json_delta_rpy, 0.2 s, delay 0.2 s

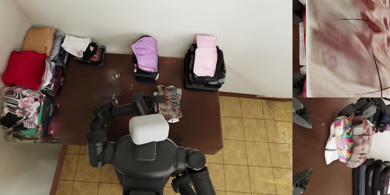R 159 -182 45, 91 1 -42, 1 -100 0, 92. L 357 -71 11, 1 -42 -91, -100 -5 1, 92. Camera 1 5 1294, 32 1 -95, 6 -100 1

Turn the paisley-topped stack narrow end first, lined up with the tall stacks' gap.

{"left": {"position": {"x": -0.1, "y": -8.7, "z": -0.3}, "rotation": {"roll": -0.2, "pitch": 0.2, "yaw": -1.3}}}
